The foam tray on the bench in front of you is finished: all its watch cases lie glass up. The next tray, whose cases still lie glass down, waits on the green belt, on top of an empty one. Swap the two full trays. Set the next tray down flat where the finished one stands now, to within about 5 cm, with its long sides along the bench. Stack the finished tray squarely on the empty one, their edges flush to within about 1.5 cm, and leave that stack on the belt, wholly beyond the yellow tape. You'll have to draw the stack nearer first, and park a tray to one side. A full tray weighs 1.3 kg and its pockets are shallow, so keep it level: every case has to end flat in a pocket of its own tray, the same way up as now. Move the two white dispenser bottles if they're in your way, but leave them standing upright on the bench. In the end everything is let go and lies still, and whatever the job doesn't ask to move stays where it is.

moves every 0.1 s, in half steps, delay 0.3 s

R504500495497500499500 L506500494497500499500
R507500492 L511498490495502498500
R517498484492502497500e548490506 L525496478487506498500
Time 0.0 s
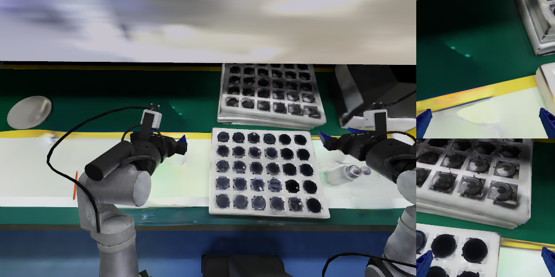C564 R605631324490559580599499513104e612626219 L467634323520560578597499476103e458619212

R523500474486504496500e565486511 L536492470482506496500
R529498469486504494500 L548490463480508497500
R529498464484504495500 L553490459476510497500
R535496463483506493500e556478516 L555490458475512495500
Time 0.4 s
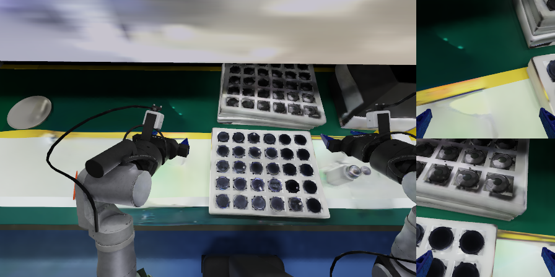C564 R608632321492563577599499511104e618625220 L471635319522565573597496474103e457618213

R534498466483506493500e567474515 L553490459475510495500
R535504463483504493500 L554496456475510495500e460464532
R532506463484504495500 L555496458475512495500e455458531
R537510462483506493500e582454497 L551506455473510496500
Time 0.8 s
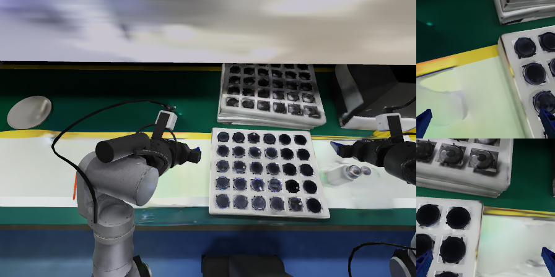C564 R615632314497573568600496507104e628621223 L481633310529576558594487470103e453615220

R537514462482506491500e596440494 L552508457473510496500
R536520461482504491500 L551512459475510495500e480472531
R530520466484502495500 L543512466478508496500e474466523
R518514479490502498500e537468492 L523512479486506499500
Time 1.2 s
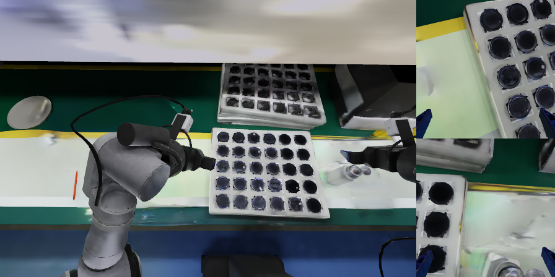C564 R622634306503581559600493504104e641615224 L493634301536584540591476467103e448609227

R518512483492504497500e537468492 L521510484490504498500
R517516480491502496500 L522512482487504498500e481474512
R516514483491502496500 L522510482487504498500e474466511
R512512485492502497500e528470494 L511510487491502500500
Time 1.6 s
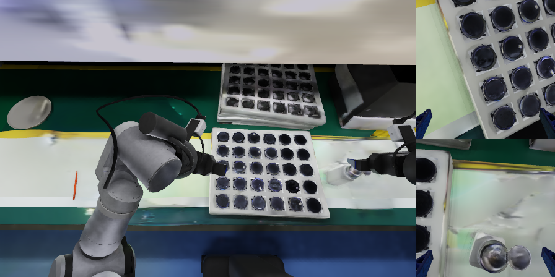C564 R627637300507586551600491503104e651607223 L500636295540588526589470466103e445604231

R510510488e536460495 L515508490493502499500
R511510490495500498500 L511506492495502498500e484474508
R505510488 L511504492495502498500e477466508
R503504494e522468499 L504504495
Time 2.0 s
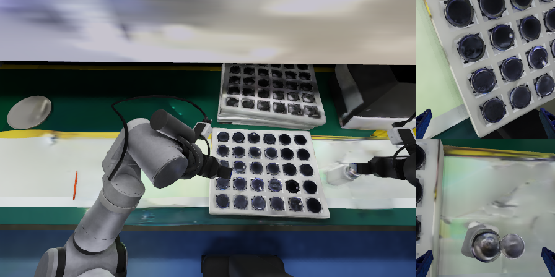C564 R629639297509588546599489502104e655602222 L504638291542589518588466466103e442600233

R506504494497500499500e530458500 L509504495497502499500
R507506492496500497500 L508506494495502498500
R504508491495502498500 L508504494e489478508
R503506494e515476503 L505502497e487478505
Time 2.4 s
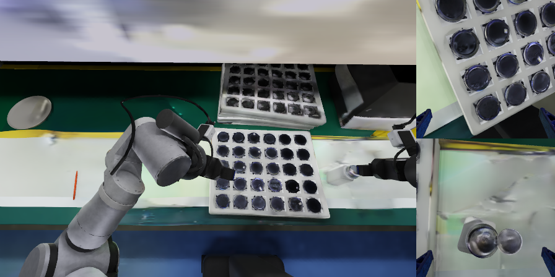C564 R631640296509589544599489501104e660597221 L506639290542589515587464466103e440596235

Re514476501
hold
hold
hold
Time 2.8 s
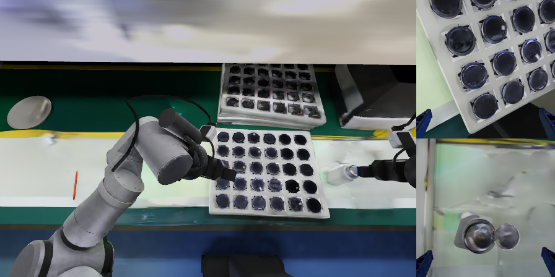C564 R631641295510590542599488501104e662593221 L507639289543589513587463467103e438594235

R495502491501504502500
R492500484501510506500
R485502472500516509500e513480486
R481504465501522511500e516474483
R484520465501522511500 Le492484502
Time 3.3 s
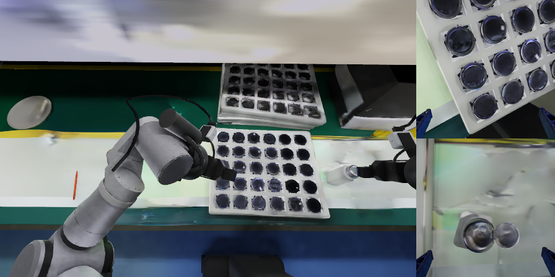C564 R631641294511590542599489499104e663592221 L507639289543589513587463467103e438594235

R483534473501522511500 Le490482503
R488548490500514509500e499506485
R494558506500508504500e499502494
R508562516498504501492
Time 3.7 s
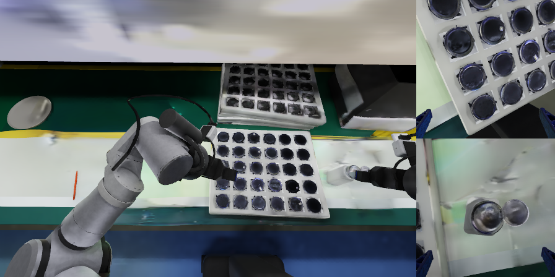C564 R628644288511590542598497482104e664591217 L508639289543589513587463467103e438593236

R504564520498500501492
R509562525500502500487
R506562524498500501491
R505554522498500501488
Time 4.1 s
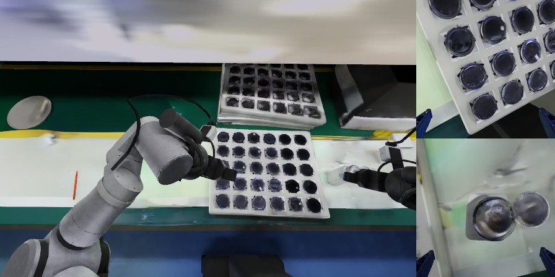C564 R628655290510590542597500477099e663594215 L507639289543589513587463467103e437592236

R504546520500500500492
R502528512500500500493
R500514504
R499504503500500500460
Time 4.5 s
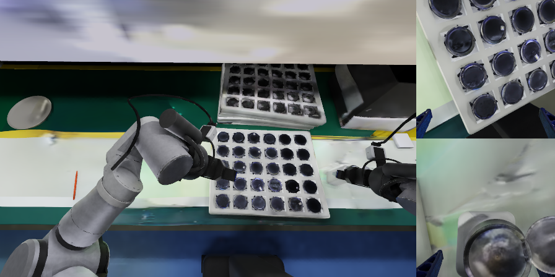C564 R629666294510591541597500477085e660598216 L507639289543589513587463467103e437592236

R500502500500500500460
R498500501500500500473
R500500500500500500486
R500500500500500500486
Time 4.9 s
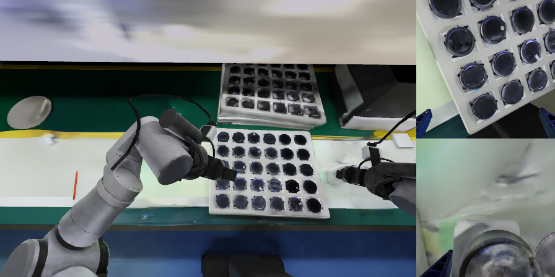C564 R629670296510591541597500476059e659599217 L507639289543589513587463467103e437592236

R500500500500500500486
R500494500
R500486500
R505480504
R512478510
R528484515
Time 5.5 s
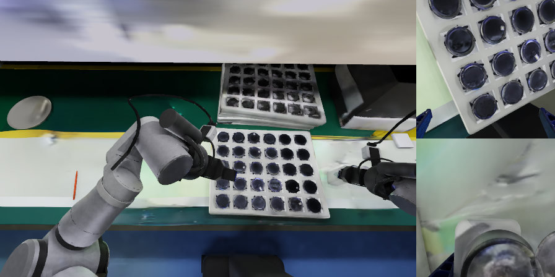C564 R629670295510591541597500476052e659599217 L507639289543589513587463467103e437592236

R542492516
R560496520
R566498522e510486493
R569496524e506490494
